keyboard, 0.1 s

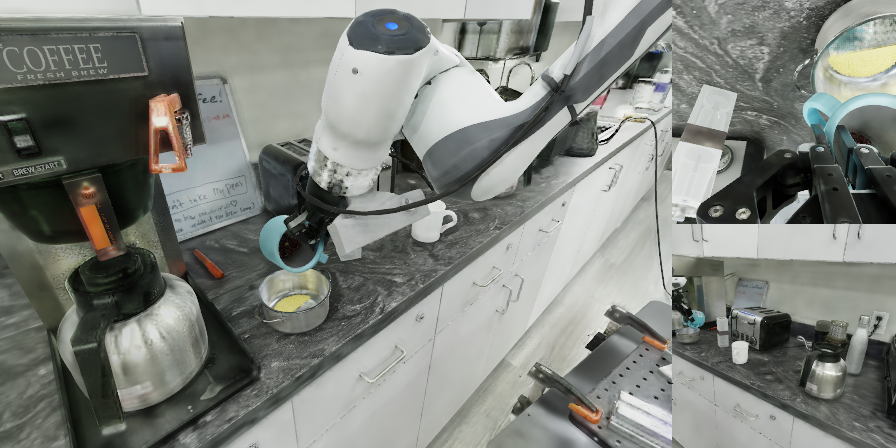R -36 297 477, -23 88 42, -82 5 -56, 13. Camera 428, -1 49 87, 100 2 0

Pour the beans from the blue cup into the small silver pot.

> x13
